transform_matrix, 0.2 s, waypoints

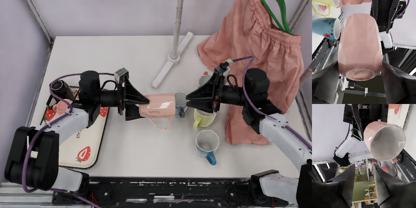R 237 -68 266, 25 96 -11, -5 -10 -99, 35. L 237 76 216, 7 -99 -10, 8 -9 99, 73. Camera -170 17 948, 50 3 -87, 1 -100 -3
right matrix: 0.968 -0.053 0.246 0.237 -0.250 -0.101 0.963 -0.068 -0.026 -0.994 -0.111 0.266; gripper: 0.035
left matrix: 0.995 0.079 0.067 0.237 0.074 -0.093 -0.993 0.076 -0.072 0.992 -0.099 0.216; gripper: 0.073

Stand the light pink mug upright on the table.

right matrix: 0.975 -0.016 0.221 0.235 -0.221 -0.018 0.975 -0.066 -0.011 -1.000 -0.021 0.280
left matrix: 1.000 0.003 0.010 0.233 0.010 -0.020 -1.000 0.069 -0.003 1.000 -0.020 0.242; gripper: 0.032
